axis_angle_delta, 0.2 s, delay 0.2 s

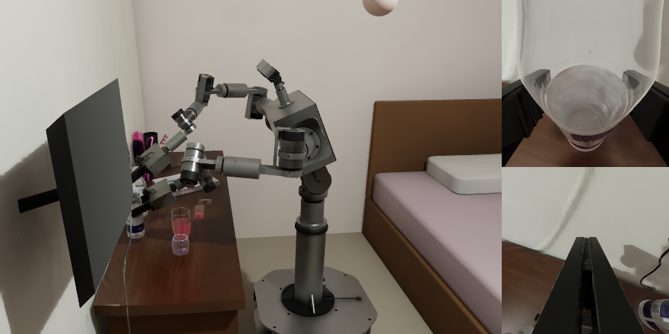R 760 113 237, 78 26 -57, 32 -95 1, 0. L 760 107 114, 90 16 -42, 17 -99 0, 65. Base. Camera 493 1690 848, -11 -93 -34, -99 12 0

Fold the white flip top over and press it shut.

right position: -0.3 -0.2 0.9; rotation: -0.15 0.95 -0.27 0.8
left position: 0.0 -0.1 0.0; rotation: 0.86 0.01 -0.51 0.4; gripper: 5.9
base: 0.0 0.0 0.0
